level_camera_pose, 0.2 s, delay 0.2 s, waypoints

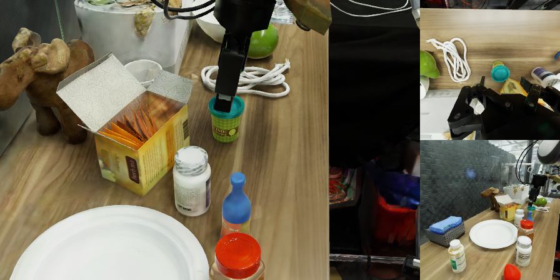R 23 451 625, -14 99 1, -16 -1 -99, 83. Camera 529, 0 65 76, 100 0 0
R506613406486599501484499401083

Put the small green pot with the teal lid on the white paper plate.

R506623407485599502484500401083
